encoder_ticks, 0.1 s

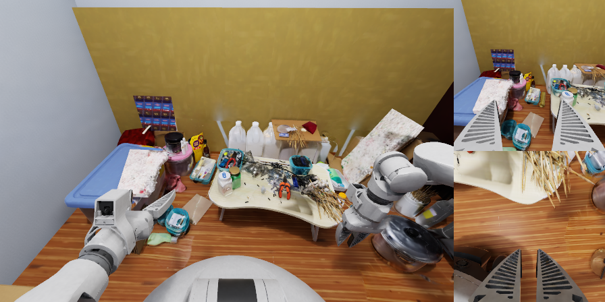R joints -16 -79 -50 -101 144 -61 -63, 373 -386 80, 0 0 -100, -12 -99 0, 29. L joints 107 -1 -6 -165 -4 39 -2, 406 250 285, 94 1 -35, 1 -100 0, 118. Base. Camera 40 23 713, 81 1 -59, 1 -100 0
1870,1144,1481,897,3687,1355,1334,29,3263,2039,1985,168,2007,2490,2021,118,0,0,2048

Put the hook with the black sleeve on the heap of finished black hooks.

1870,1144,1481,897,3688,1355,1334,30,3263,2039,1985,168,2007,2490,2021,118,10,1,2054
